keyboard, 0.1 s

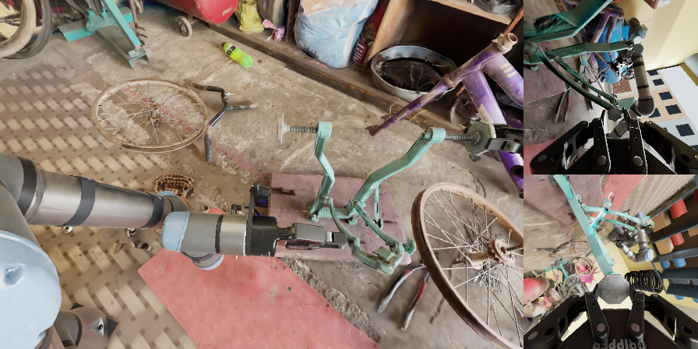R 416 346 323, -100 0 7, -6 -47 -88, 61. L 138 447 158, 100 0 -7, -1 -98 -18, 40. Camera 751, -1 82 57, 100 1 0

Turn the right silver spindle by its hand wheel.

R> i8 l1 z15 L> i10 l1 x1
